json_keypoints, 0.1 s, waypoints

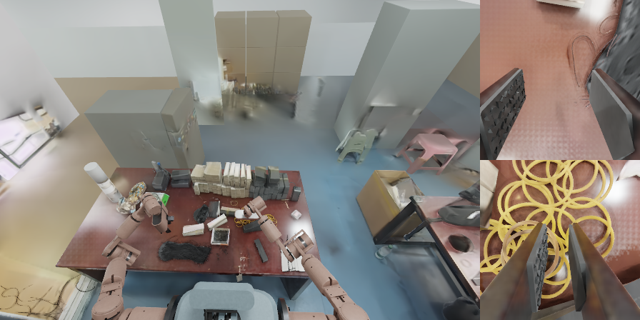R 596 -66 33, 38 0 -93, 0 -100 0, 14. L 484 419 105, 2 -5 -100, -97 -26 0, 47. Camera -55 -57 1249, 70 3 -71, 3 -100 -2
{"right": {"points": [550.4, -65.6, 143.9, 595.6, -48.6, 32.7, 595.7, -83.0, 32.8]}, "left": {"points": [482.1, 424.9, 224.6, 451.4, 410.5, 104.6, 516.6, 427.8, 104.8]}}

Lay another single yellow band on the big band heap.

{"right": {"points": [555.4, -67.6, 150.9, 600.7, -51.1, 39.7, 600.6, -85.2, 39.8]}, "left": {"points": [481.6, 425.2, 224.5, 451.3, 410.8, 104.5, 516.8, 427.7, 105.0]}}
